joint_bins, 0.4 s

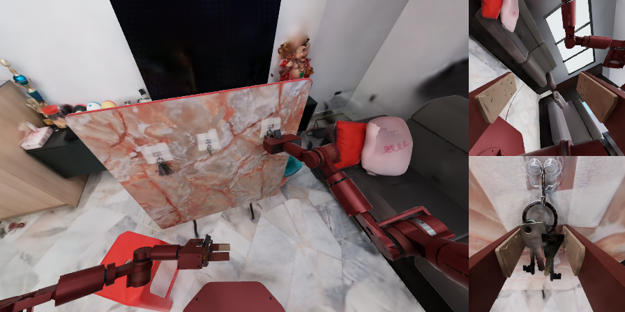R joints -37 80 65 -72 18 37 5, 807 -183 445, 86 28 -42, 30 -95 0, 39. L joints 48 66 -6 -74 8 -40 -93, 336 26 349, 0 -100 0, -50 0 87, 68. Base. Camera 226 0 975, 65 -1 -76, -1 -100 0

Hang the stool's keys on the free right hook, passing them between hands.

128 128 128 128 128 128 128 221 128 128 128 128 128 128 128 232 128 128 128
